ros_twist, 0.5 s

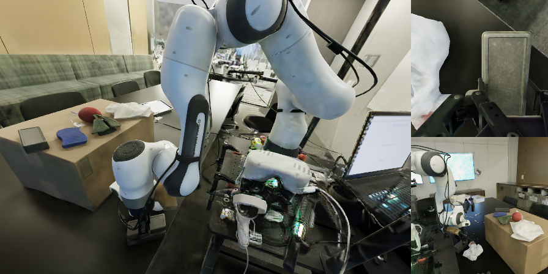R 399 332 56, -5 -4 -100, -58 81 0, 50. Camera 195 564 627, 17 -84 -52, -95 -29 15

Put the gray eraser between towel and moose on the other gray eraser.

twist: {linear: {x: -0.001, y: -0.001, z: 0.000}, angular: {x: 0.00, y: 0.00, z: 0.00}}
gripper: {position: 0.010}
